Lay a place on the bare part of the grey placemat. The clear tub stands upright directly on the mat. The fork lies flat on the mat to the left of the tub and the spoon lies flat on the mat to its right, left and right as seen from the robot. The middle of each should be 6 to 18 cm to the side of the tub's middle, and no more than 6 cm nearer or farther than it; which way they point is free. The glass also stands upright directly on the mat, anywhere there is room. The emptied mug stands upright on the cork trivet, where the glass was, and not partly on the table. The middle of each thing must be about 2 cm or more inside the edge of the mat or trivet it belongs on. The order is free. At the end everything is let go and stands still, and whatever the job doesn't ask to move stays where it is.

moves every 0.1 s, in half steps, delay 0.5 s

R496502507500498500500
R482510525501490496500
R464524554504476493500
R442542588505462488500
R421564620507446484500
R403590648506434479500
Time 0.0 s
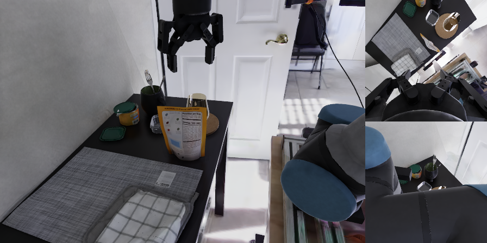C533 R502549381496600501586503551085

R391618669506422473500
R385644682505416472500
R412620642503434476500
R414638642502432474500
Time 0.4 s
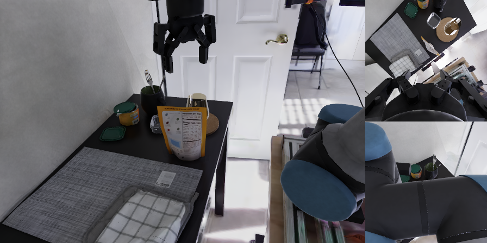C533 R497552388499600502580499560085

R420656639500430473500
R420676641498426470500
R424688637495424470500
R436684621493430472500
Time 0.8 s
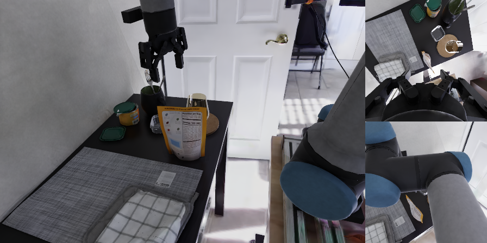C533 R484566408508599506557490582085

R451664599495442476500
R467628573495456482500
R482586546498472487500
R491552527497484492500
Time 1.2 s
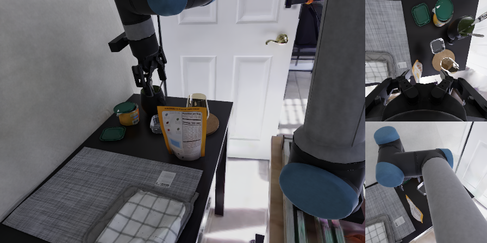C533 R474584425517598510530485594085

R496528513498492496500
R500516506
R500508503
R501506501
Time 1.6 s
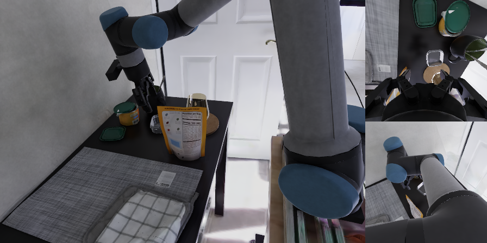C533 R468602436523596513506486599085

R501504501
hold
hold
hold
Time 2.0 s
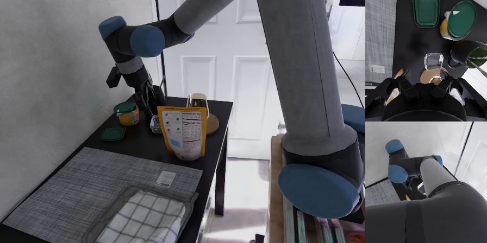C533 R467605437524596513502486599085

hold
hold
R503512500500500500460
R504524501500502500460
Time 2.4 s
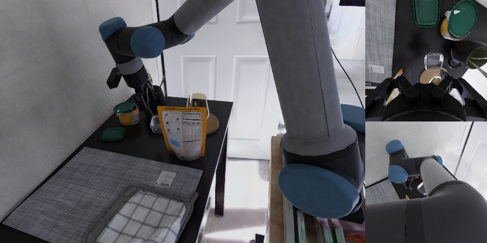C533 R468605438524596513502486599085

R506534503500502500460
R507542504
R510548504500502500467
R509542503500502500482
R509542503500502500493
R509544503500502500493
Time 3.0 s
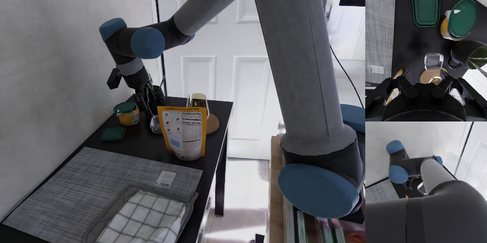C533 R468607438524596513502486599072

R509546503
R509548503499502499500
R510550504
R509542503
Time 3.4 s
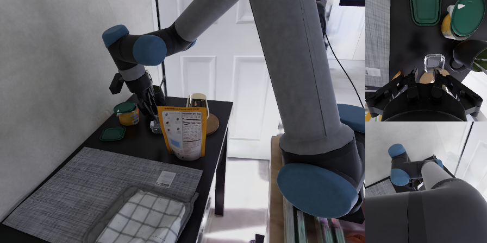C533 R468612439524596513503486599039

R510542501
R511544502
R513546501
R514546502
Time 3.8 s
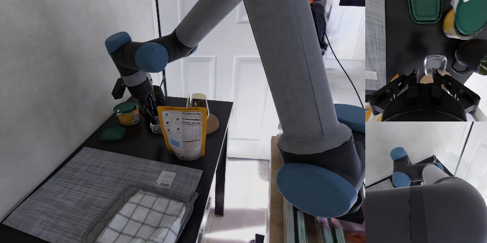C533 R469617439524596513504486599038

R514544502
R511538502
R510534501
R508528500
